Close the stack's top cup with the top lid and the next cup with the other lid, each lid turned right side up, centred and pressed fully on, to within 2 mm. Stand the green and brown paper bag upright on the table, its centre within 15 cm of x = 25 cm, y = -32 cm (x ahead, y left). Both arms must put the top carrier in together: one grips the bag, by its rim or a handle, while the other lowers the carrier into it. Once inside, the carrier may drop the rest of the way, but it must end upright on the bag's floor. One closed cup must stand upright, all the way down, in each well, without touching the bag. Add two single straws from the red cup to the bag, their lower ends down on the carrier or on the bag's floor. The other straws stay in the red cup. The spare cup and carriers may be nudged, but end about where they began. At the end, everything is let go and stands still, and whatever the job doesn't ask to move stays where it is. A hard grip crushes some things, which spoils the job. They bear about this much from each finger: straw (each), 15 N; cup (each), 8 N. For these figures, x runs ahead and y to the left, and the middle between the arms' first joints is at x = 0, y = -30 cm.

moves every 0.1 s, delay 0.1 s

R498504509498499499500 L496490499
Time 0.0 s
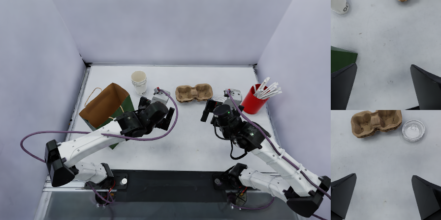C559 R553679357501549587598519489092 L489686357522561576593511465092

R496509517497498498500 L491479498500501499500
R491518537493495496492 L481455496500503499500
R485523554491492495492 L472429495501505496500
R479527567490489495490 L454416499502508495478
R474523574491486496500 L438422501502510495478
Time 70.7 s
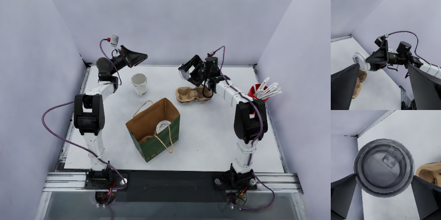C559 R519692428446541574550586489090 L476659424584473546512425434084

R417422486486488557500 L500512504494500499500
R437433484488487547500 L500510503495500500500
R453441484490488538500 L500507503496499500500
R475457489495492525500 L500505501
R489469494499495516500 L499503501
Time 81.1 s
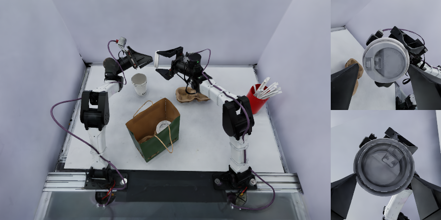C559 R488666423420507559489596474090 L481666427588475540505421439086

L499498500
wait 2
L502499500
L504500500
L509500499
L513501499
L513501500
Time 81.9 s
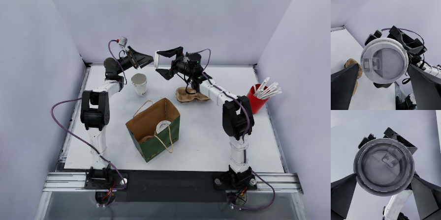C559 R488666423420507559489596474090 L483666426588474539504421439086

L510501502
L504501504
L500501506499496500500
L498501506499496500495
L499501505499497500495
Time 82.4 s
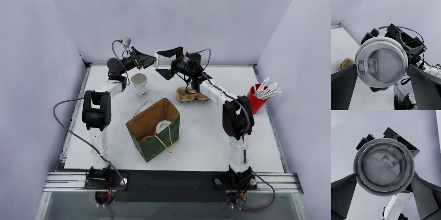C559 R488666423420507559489596474090 L486666425589474538503421439086

L499501505500497500494
L499501504500497501494
L499500504500497501494
L499500503500498500494
L499499502500498500494
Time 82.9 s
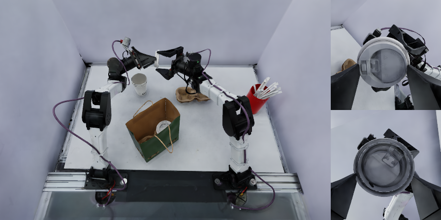C559 R488666423420507560489596475090 L486666426588475539504421439078

R499500498 L499499501500499500495
R499500498 L499499501500499500495
R499500498 L499499501500499500507
hold
hold
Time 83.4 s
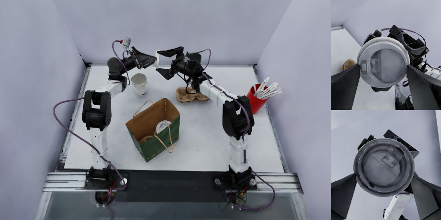C559 R488666423421507561489596474090 L487666426588475540505421439077

hold
hold
hold
hold
R500500499500500500514
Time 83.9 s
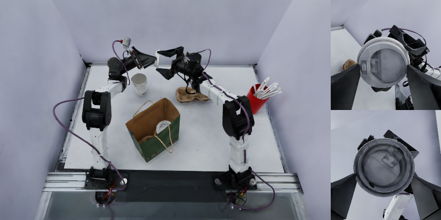C559 R488666423421507561489596474090 L487666426588475540505421439077

hold
hold
L500499497
L500498496
L500498496
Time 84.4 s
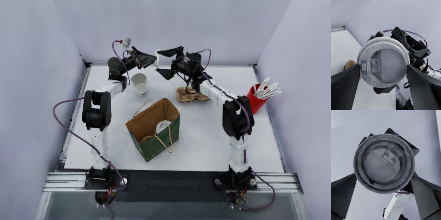C559 R488666423420507560489596475091 L486667427587475542506420440077

R502499496 L500498496
R503498492 L501498496
R512497484 L501498496
R521494478 L501498497
R544493487505506493500 L499499514498492504500
R564490500510512486500 L497500531495483509500
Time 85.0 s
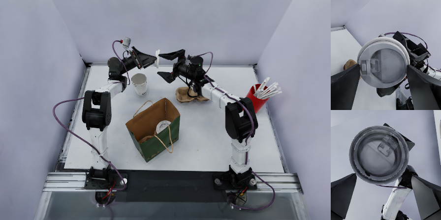C559 R491668418420508560489596473092 L487667427588475541506421439077

R588489518517520475500 L491508547491472521500
R600493526520525465500 L486513556488464531500
R604502523518527457500 L478525542486464543500
R605513518514527452500 L471541525482467551500
R606520508508526449500 L460557496478475559500
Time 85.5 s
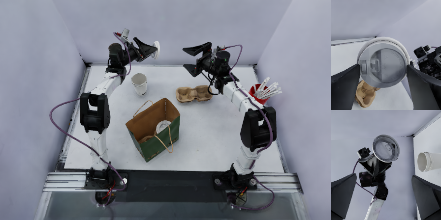C559 R525660424441512580514599495092 L483666441573499568543422454077

R609521500504525448500 L451565476474482564500
R611520488500522447500 L445562454472490564500
R611518479496521446500 L443552440472497562500
R609517467491518446500 L446539432474504555500
R606515458488517446500 L450526431476508548500
